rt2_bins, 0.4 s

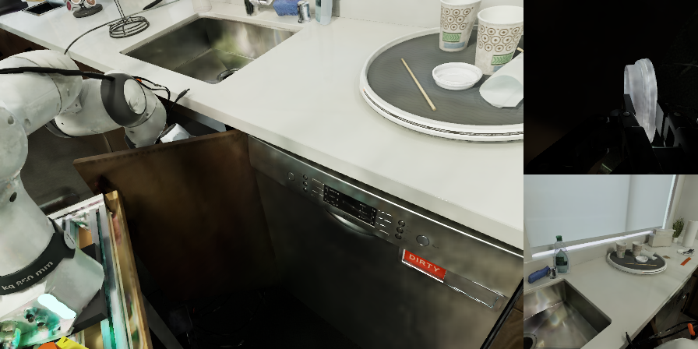R 400 455 291, 33 -18 -93, -61 -79 -7, 22. Camera 274 -494 1207, 20 72 -67, 90 -41 -17

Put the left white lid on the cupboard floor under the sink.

0 128 128 128 128 128 129 139
